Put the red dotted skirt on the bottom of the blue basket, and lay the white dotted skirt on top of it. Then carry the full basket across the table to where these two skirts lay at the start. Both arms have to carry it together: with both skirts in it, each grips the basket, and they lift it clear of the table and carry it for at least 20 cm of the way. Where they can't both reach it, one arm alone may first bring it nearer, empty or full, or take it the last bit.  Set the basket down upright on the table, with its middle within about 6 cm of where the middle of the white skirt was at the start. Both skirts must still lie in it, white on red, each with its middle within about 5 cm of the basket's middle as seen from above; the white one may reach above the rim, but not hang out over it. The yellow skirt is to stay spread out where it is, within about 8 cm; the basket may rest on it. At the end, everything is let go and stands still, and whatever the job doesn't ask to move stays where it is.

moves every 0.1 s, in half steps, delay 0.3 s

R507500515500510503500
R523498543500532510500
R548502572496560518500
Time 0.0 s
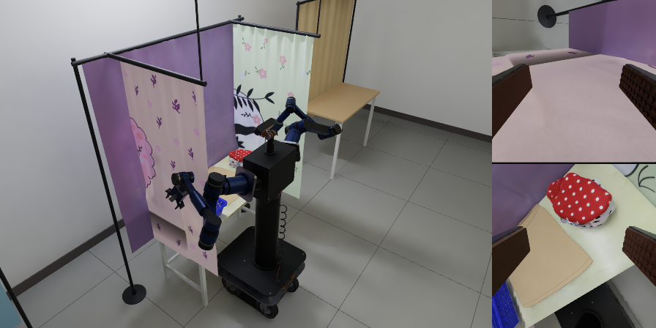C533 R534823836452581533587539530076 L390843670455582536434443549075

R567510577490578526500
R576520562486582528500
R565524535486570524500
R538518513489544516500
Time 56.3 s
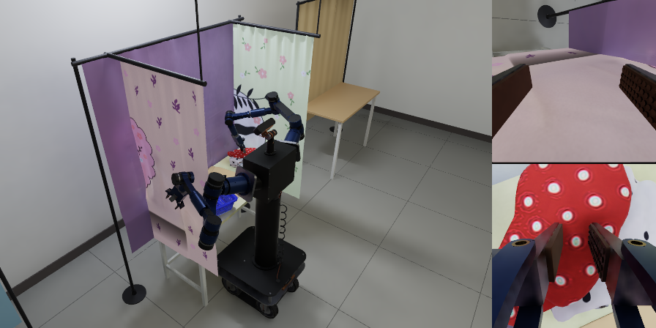C533 R496878878532591527557504418024 L390843670455582536434443549075

R500506500
R500506500
R500506500
R500506500
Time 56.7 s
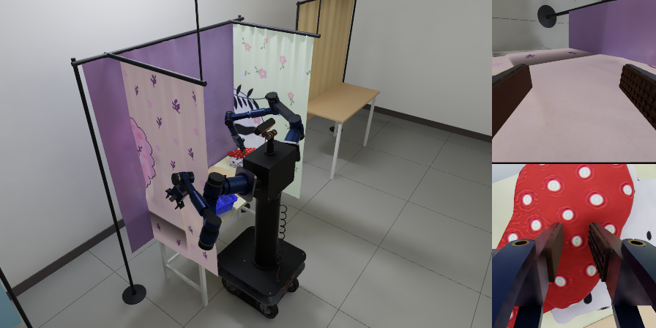C533 R496879878532591527557504418024 L390843670455582536434443549075

R500504500
R500504500
R500506500
R500506500
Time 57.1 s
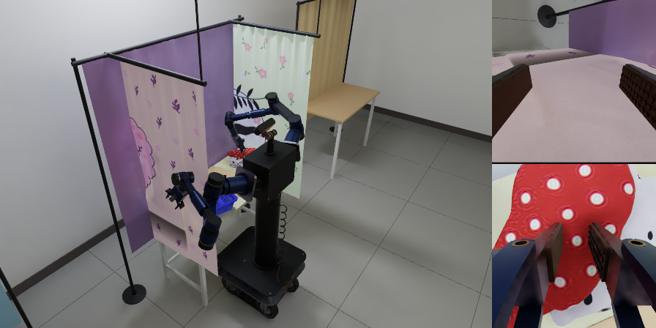C533 R496880878532591527557504418024 L390843670455582536434443549075

R500506500
R500504500
R500504500
R498504501
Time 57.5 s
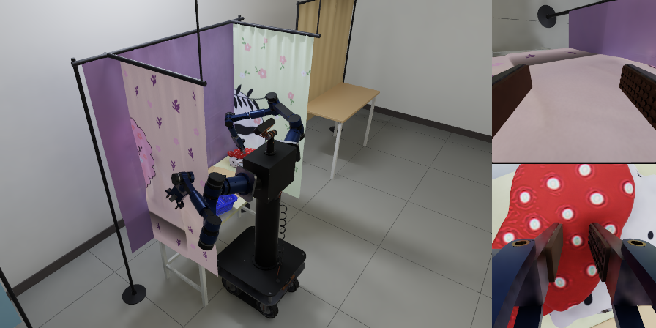C533 R496881878532591527557504418024 L390843670455582536434443549075

hold
hold
hold
hold
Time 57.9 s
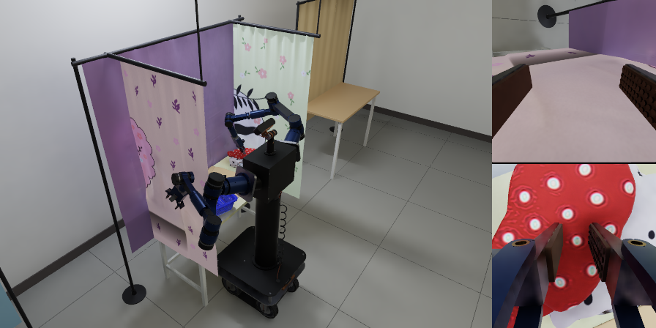C533 R496882878532591527557504418024 L390843670455582536434443549075

R500500500500500500476
R500500500500500500476
R500502500500500500485
R502502499500500500490
R500500497500500500490
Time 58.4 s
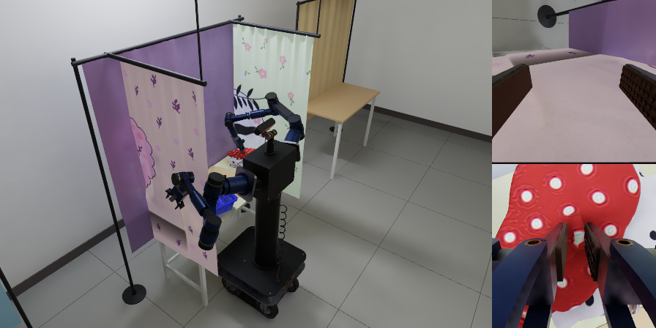C533 R496882878532591527557505418013 L390843670455582536434443549075

R500500500500498500490
hold
hold
hold
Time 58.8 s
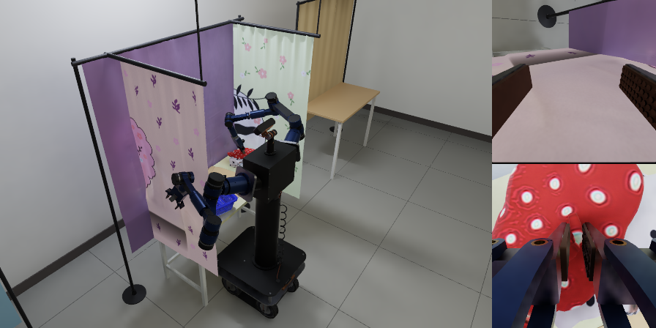C533 R496882879532591527557505418010 L390843670455582536434443549075

hold
R487484490494496502490
R453438463483484508490
R420382433473470514490
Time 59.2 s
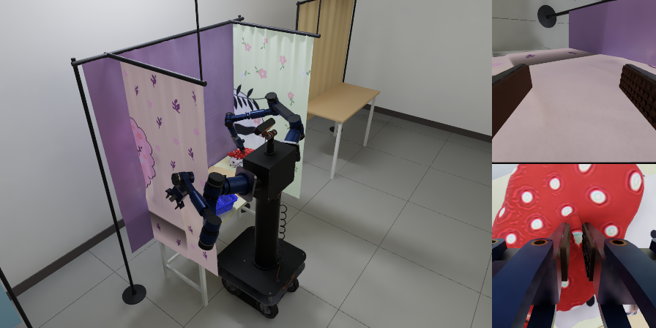C533 R496882879531591527557505418010 L390843670455582536434443549075

R403340411468458520490
R408326401467452523490
R431344411474456522490
R460396442485472514490
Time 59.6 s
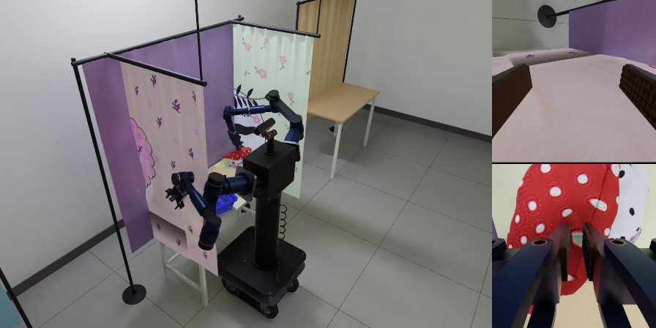C533 R485866867522596517571496429010 L390843670455582536434443549075

R486458478495490506490
R496492495
hold
hold
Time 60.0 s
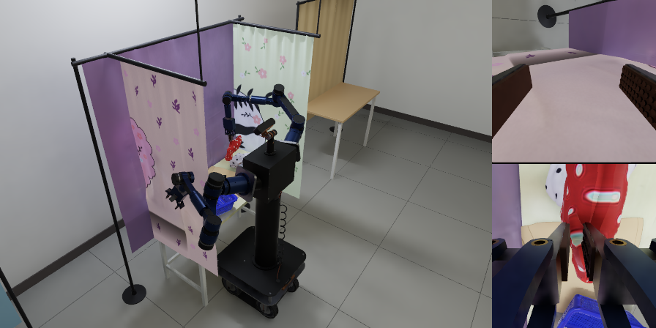C533 R473839852507600505587497451010 L390843670455582536434443549075

hold
hold
hold
hold
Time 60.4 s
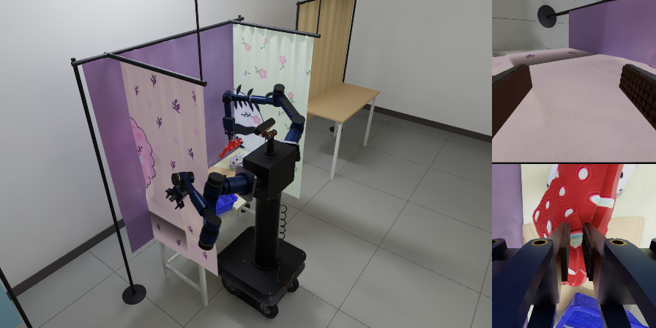C533 R472839852506600505587497451010 L390843670455582536434443549075

R490500490501494502490
R462500461502476509490
R430500420502452516490
R407498377504430522490
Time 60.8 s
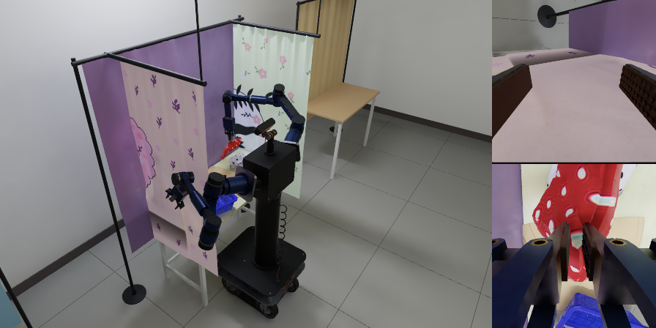C533 R472839852506600505587497451010 L390843670455582536434443549075

R395494336506414528490
R401490301508406529490
R420490276510400530490
R445490262510398530490
